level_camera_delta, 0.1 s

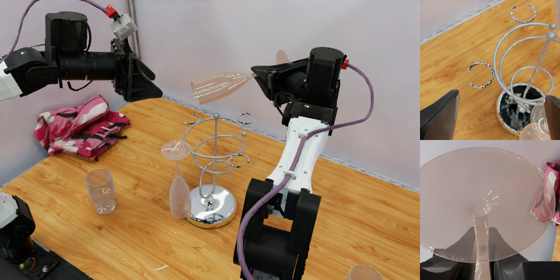R 108 418 768, -34 6 94, 14 99 -1, 9. L -126 437 759, 92 20 35, 35 0 -94, 67. Camera 820, 0 62 78, 100 0 0

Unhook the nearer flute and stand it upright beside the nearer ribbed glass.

R495477535499506518491 L497453496515502466513
